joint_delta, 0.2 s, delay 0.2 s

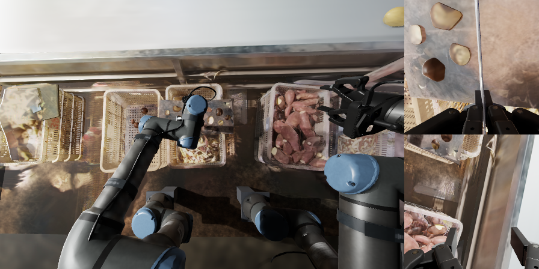R joints -95 -73 -105 -61 108 -109, 480 -368 708, 52 26 -82, 79 23 57, 62. L joints -101 -103 -113 -57 105 -11, 471 113 369, -1 26 -97, -3 -97 -26, 4. Camera 308 3 1171, 12 3 -99, 0 -100 -3

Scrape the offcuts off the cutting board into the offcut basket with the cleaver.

R500500500500500500499 L504470497518492501496
